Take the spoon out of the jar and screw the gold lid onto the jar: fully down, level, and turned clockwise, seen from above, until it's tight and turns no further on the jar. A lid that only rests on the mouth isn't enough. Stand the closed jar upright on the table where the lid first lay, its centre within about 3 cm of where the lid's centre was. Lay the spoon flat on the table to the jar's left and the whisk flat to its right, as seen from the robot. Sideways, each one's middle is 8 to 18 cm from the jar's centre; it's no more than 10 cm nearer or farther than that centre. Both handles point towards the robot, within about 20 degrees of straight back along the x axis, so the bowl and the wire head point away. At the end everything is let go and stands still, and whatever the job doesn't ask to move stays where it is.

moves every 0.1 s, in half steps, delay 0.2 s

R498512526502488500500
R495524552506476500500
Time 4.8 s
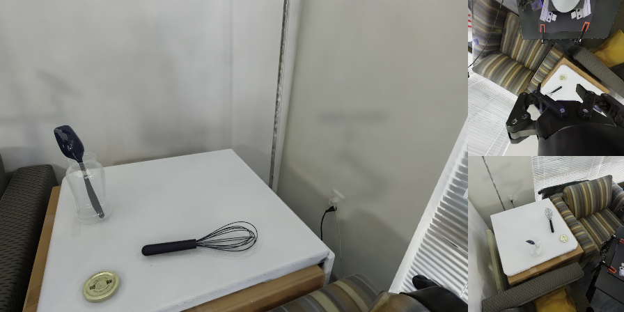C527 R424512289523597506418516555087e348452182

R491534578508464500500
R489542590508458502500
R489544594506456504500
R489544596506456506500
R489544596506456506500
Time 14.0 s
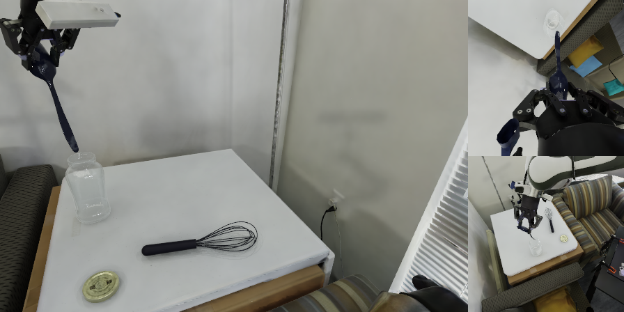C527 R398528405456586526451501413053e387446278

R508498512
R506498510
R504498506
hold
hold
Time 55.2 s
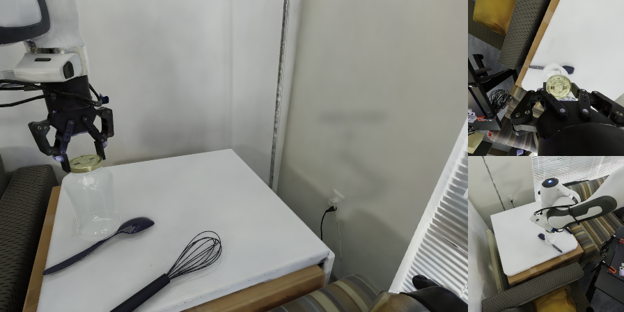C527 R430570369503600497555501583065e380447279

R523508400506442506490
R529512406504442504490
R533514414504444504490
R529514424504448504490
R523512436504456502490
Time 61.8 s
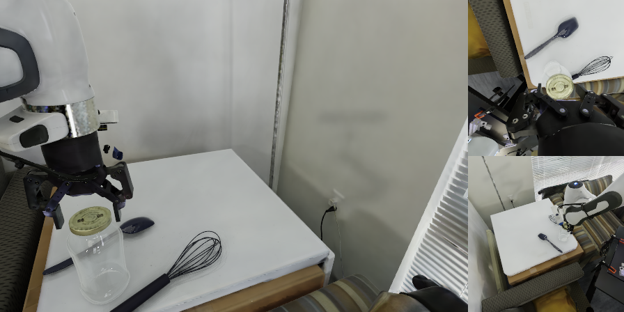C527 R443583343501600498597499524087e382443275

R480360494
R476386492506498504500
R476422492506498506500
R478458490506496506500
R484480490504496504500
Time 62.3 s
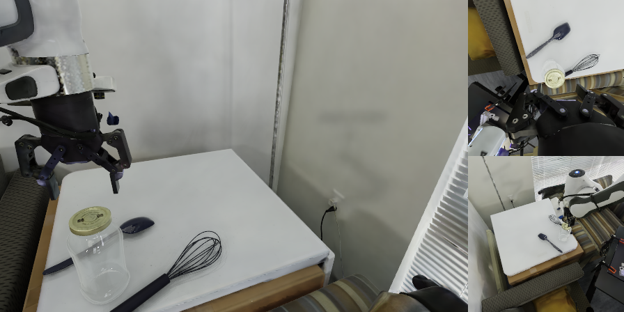C527 R443568344502600498597498522087e382438266

R486488492
R488486494
R490484498
R492484500
R496490500
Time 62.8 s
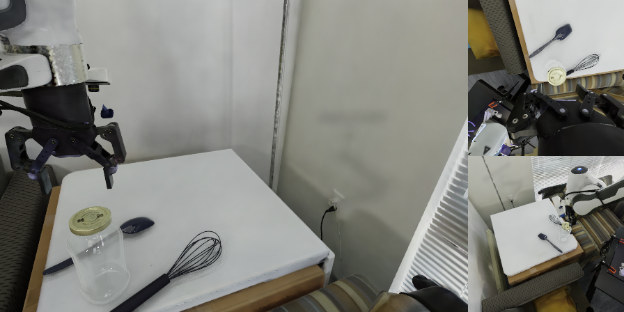C527 R442565343501600498597500524087e384436262

R498496500
hold
R504504502
R506504502
R506504504
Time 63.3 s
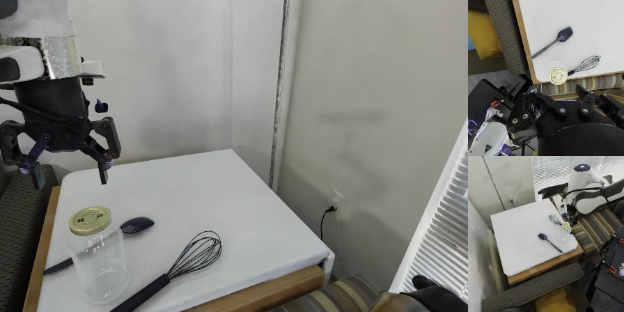C527 R440563342499600500597501524087e385435259

R506504504
R506504502
R506504502
R506504502
R504504502
R504504502
R504502502
hold
R502498502
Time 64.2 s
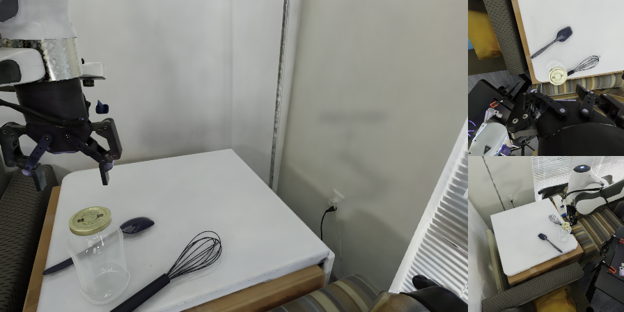C527 R441564343500600500597500524087e385435259

R502496504
R500496504
R500496502
hold
hold
hold
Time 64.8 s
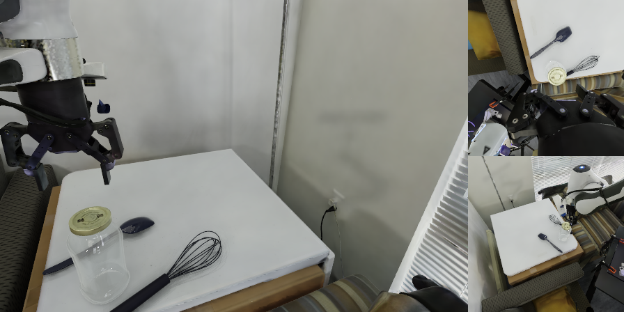C527 R441564343500600500597500524087e385435259

hold
hold
hold
hold
hold
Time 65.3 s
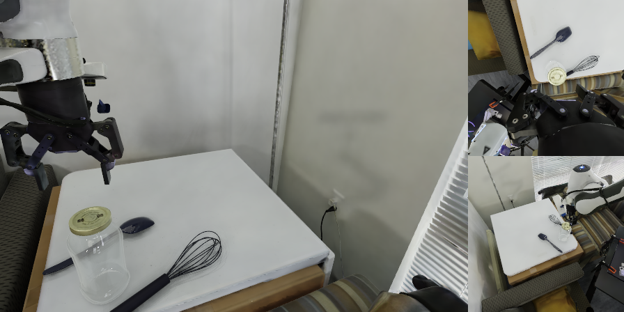C527 R441564343500600500597500524087e385435259

hold
hold
hold
hold
hold
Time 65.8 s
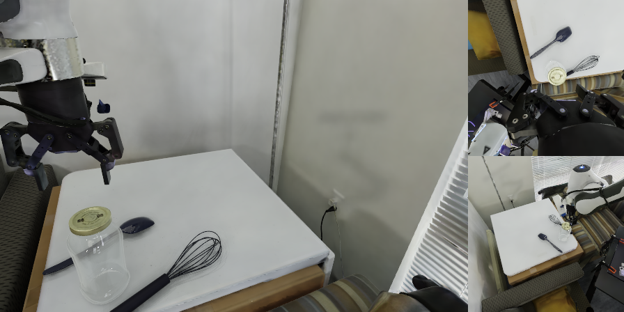C527 R441564343500600500597500524087e385435259

done
